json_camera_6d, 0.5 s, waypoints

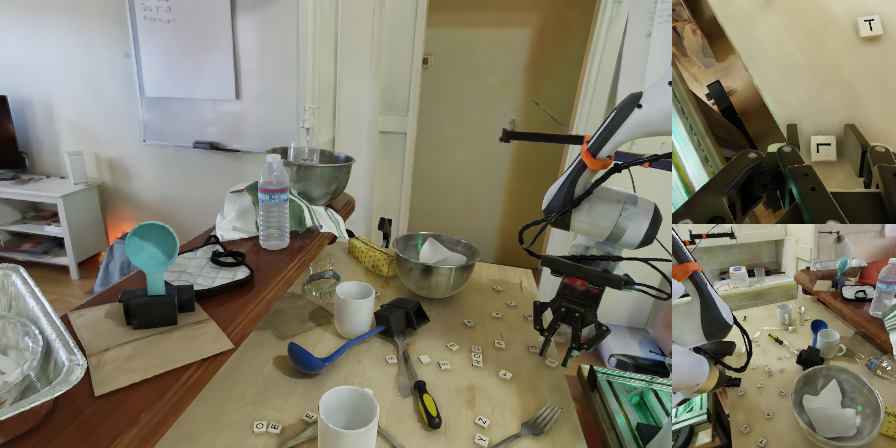R 423 256 810, -40 91 -8, -69 -25 68, 38. Camera 527, 4 -94 -35
{"arm": {"position": [0.423, 0.256, 0.810], "rotation": [-0.604, -0.327, -0.727, -0.688, -0.247, 0.683], "gripper": 0.038}}

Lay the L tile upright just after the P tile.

{"arm": {"position": [0.423, 0.257, 0.815], "rotation": [-0.593, -0.310, -0.743, -0.695, -0.270, 0.666], "gripper": 0.038}}
